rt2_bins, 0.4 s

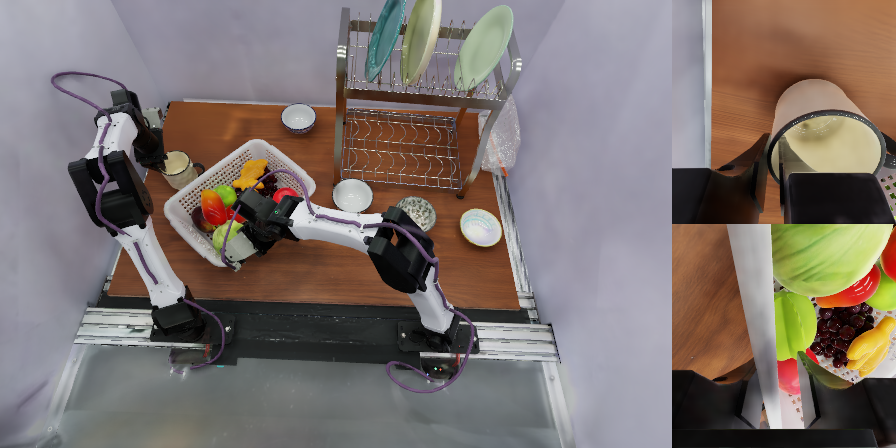R 254 143 88, 24 42 -88, 58 66 47, 28. L 445 478 74, 33 11 -94, 21 -98 -4, 7. Camera -158 -35 916, 46 0 -89, 3 -100 2

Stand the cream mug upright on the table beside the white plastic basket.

0 127 128 128 127 130 130 171 128 128 128 128 128 128 255
